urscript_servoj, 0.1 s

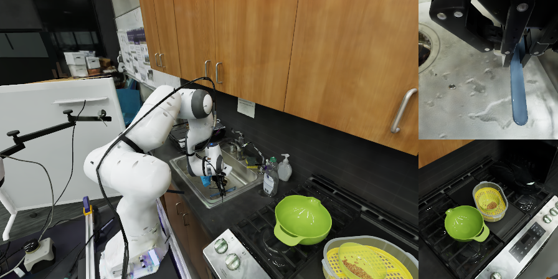R joints 38 59 -7 -112 -18 174 66, 474 297 59, 12 -5 -99, -24 -97 2, 14. Camera -5 -503 912, 41 79 -46, 88 -48 -4
servoj([0.6698, 1.0272, -0.1162, -1.9589, -0.3056, 3.0426, 1.1550])
rq_move(216)

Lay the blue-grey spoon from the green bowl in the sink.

servoj([0.6824, 1.1380, -0.1289, -1.8667, -0.3089, 3.0946, 1.1541])
rq_move(254)
